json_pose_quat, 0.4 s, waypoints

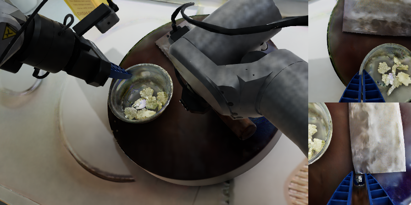R 458 87 71, 16 30 -94, 87 -50 -1, 23. L 439 279 85, 30 -35 -89, -41 -89 21, 3. Camera 204 -140 693, 28 45 -85, 45 -84 -30
{"right": {"position": [0.458, 0.087, 0.071], "rotation": [0.091, -0.852, -0.494, -0.148], "gripper": 0.023}, "left": {"position": [0.439, 0.279, 0.085], "rotation": [0.149, 0.954, -0.184, 0.186], "gripper": 0.003}}

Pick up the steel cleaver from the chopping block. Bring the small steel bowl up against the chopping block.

{"right": {"position": [0.460, 0.085, 0.067], "rotation": [0.088, -0.852, -0.494, -0.151], "gripper": 0.000}, "left": {"position": [0.439, 0.279, 0.084], "rotation": [0.149, 0.953, -0.185, 0.187], "gripper": 0.000}}
